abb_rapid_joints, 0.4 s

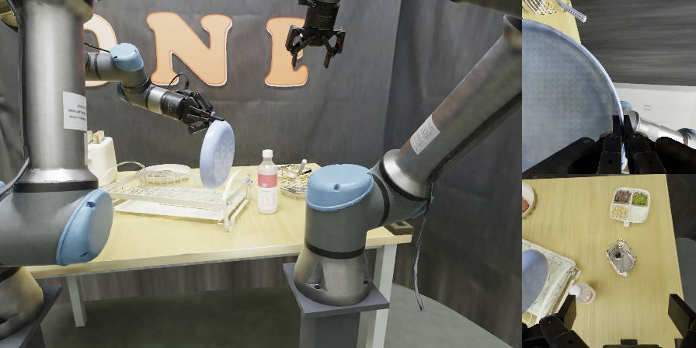R joints -72 -53 -111 -77 82 16, 370 -360 437, 50 2 -87, 0 -100 -3, 87. L joints -96 -105 -97 -115 25 49, 420 -109 287, -39 -88 -28, -11 -25 96, 4. Camera -531 -68 398, 95 -16 -28, -17 -99 0
T_ROB_R: MoveAbsJ [-71.9,-52.9,-111.1,-77.0,82.3,16.0], vmax, fine, tool0;
T_ROB_R: g_MoveTo 87.3;
T_ROB_L: MoveAbsJ [-95.5,-105.1,-97.4,-115.1,24.8,49.5], vmax, fine, tool0;
T_ROB_L: g_MoveTo 4.3;

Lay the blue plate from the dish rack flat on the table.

T_ROB_L: MoveAbsJ [-97.1,-102.2,-96.5,-111.5,25.7,42.4], vmax, fine, tool0;
T_ROB_L: g_MoveTo 0.1;
